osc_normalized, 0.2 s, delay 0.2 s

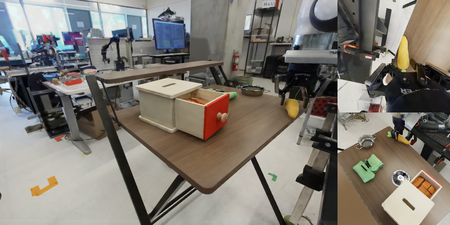R 453 -116 23, -1 1 -100, 95 30 -1, 61. Camera 352 557 229, 68 -62 -39, -68 -73 -3

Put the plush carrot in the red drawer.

[0.001, 0.000, 0.002, 0.000, 0.000, 0.000, -0.35]
